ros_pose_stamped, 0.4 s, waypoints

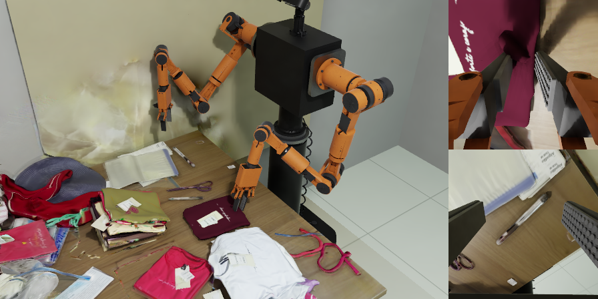R 371 -404 163, 0 0 -100, -71 -71 0, 72. L 334 107 33, 27 -3 -96, -95 13 -27, 24. Camera 1211 1300 1321, -46 -68 -56, -83 56 0
right_pose: {position: {x: 0.3709, y: -0.4044, z: 0.1625}, orientation: {x: 0.924, y: -0.383, z: 0.002, w: 0.002}}
right_gripper: {position: 0.0721}
left_pose: {position: {x: 0.3339, y: 0.1070, z: 0.0328}, orientation: {x: -0.653, y: 0.745, z: -0.101, w: 0.091}}
left_gripper: {position: 0.0235}

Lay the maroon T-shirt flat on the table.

left_pose: {position: {x: 0.3346, y: 0.1061, z: 0.0272}, orientation: {x: -0.653, y: 0.747, z: -0.094, w: 0.083}}
left_gripper: {position: 0.0402}
